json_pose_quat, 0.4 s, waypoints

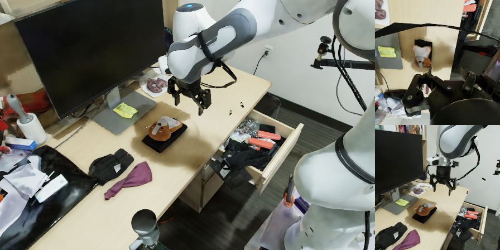R 512 -48 202, 0 0 -100, -98 -20 0, 87. Camera 44 445 830, 48 -50 -72, -72 -69 0
{"arm": {"position": [0.512, -0.048, 0.202], "rotation": [0.001, 0.775, -0.632, 0.001], "gripper": 0.087}}

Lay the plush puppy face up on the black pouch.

{"done": true}
